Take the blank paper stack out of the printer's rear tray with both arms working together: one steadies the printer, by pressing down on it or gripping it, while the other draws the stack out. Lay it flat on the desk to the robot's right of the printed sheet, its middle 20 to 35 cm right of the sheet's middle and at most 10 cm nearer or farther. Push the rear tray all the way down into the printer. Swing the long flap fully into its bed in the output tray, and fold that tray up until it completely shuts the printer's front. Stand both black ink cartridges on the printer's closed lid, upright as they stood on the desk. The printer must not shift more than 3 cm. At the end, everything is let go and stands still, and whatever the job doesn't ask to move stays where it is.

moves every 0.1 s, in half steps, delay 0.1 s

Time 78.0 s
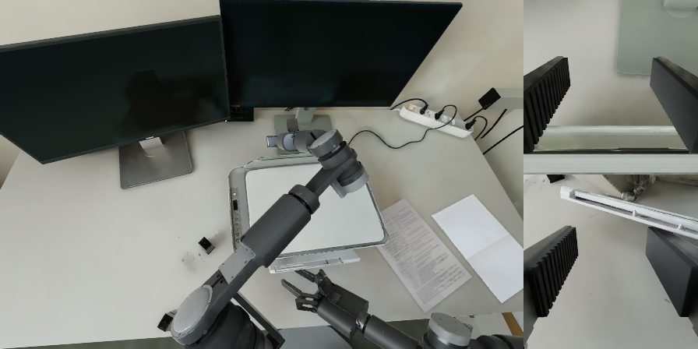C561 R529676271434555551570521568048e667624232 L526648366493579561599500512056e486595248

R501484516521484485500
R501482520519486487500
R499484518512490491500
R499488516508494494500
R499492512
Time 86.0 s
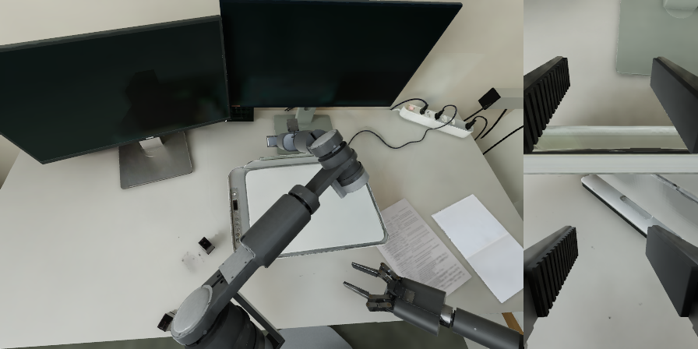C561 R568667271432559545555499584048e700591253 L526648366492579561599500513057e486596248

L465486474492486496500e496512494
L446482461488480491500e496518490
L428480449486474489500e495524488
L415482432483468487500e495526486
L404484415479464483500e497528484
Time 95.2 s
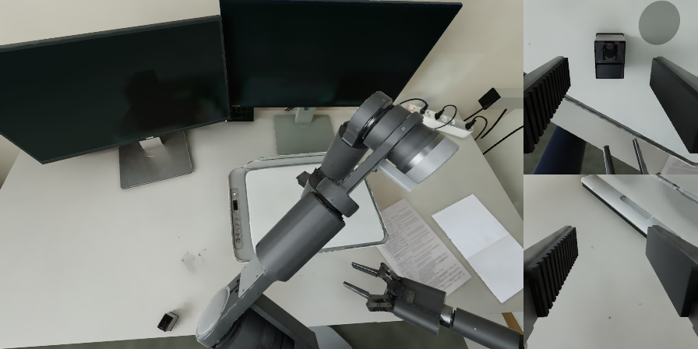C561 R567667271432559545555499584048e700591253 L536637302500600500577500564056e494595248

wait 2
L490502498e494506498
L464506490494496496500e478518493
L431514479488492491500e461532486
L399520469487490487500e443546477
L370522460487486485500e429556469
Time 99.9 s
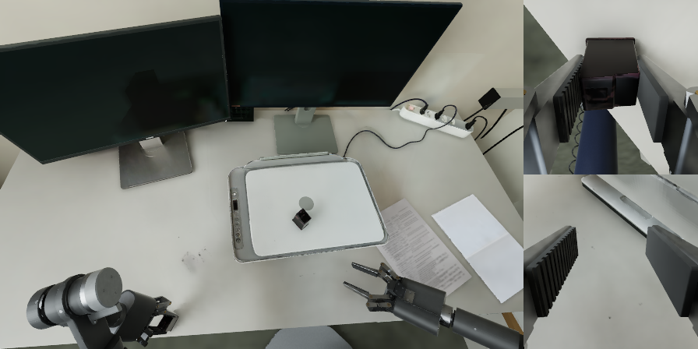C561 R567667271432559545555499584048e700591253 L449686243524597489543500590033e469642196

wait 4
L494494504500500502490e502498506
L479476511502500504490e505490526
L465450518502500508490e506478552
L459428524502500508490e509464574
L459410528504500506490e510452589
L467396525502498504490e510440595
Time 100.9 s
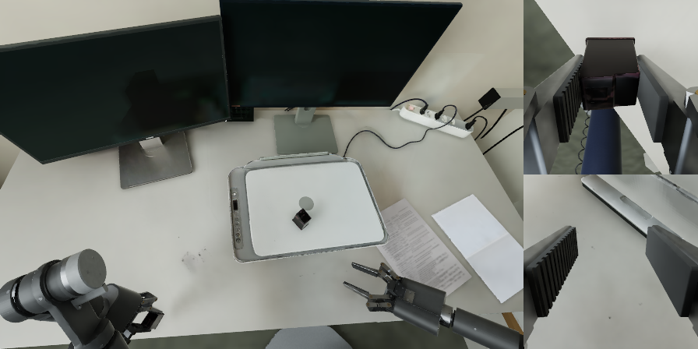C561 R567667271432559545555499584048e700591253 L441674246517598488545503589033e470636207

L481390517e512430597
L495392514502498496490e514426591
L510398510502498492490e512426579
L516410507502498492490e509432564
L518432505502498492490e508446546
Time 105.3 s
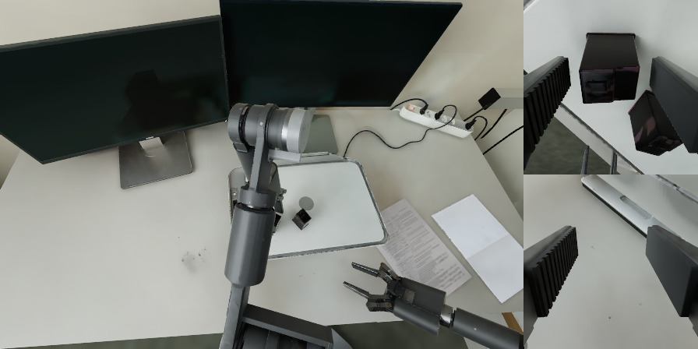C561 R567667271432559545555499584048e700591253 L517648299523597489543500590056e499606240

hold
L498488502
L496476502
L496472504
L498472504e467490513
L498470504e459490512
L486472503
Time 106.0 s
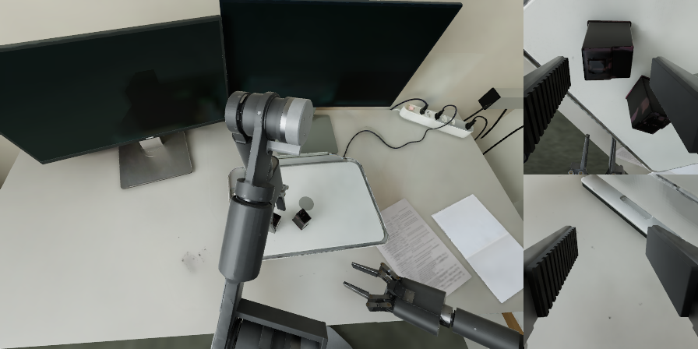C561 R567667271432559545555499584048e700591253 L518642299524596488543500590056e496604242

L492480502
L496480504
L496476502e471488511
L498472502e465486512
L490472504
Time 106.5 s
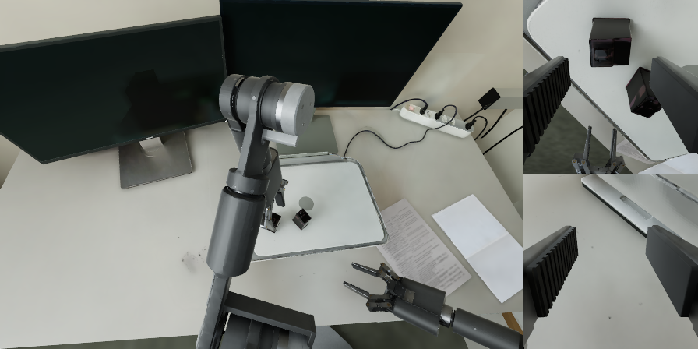C561 R567667271432559545555499584048e700591253 L517636300524596488543500590056e491600245

L494470504
L496470504
L496480504e476488507
L498492502e476496503
L492500502
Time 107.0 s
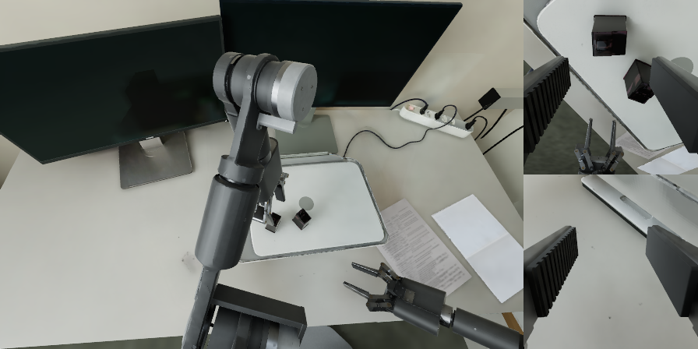C561 R567667271432559545555499584048e700591253 L516630300524596488544500590056e488596247

hold
hold
hold
hold
hold
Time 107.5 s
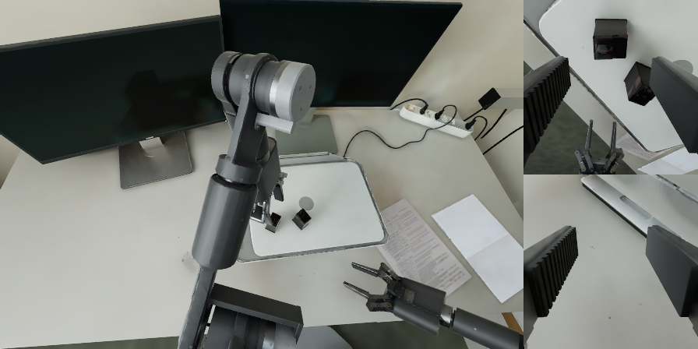C561 R567667271432559545555499584048e700591253 L515630300523597488543500590056e487596247

hold
hold
hold
hold
hold
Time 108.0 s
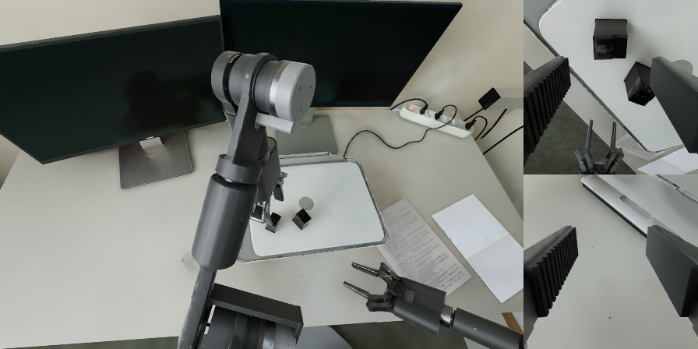C561 R567667271432559545555499584048e700591253 L515630300523597488543500590056e487596247

hold
hold
hold
hold
hold
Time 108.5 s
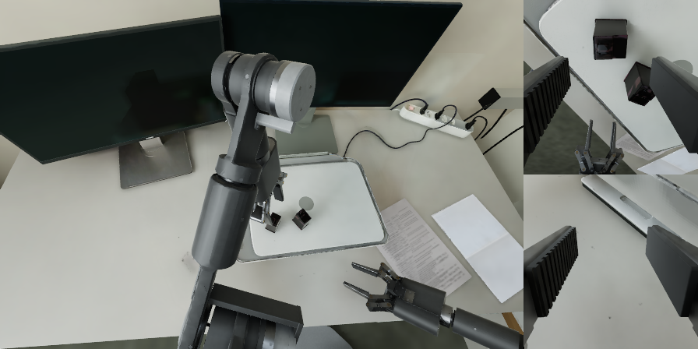C561 R567667271432559545555499584048e700591253 L515630300523597488543500590056e487596247

done
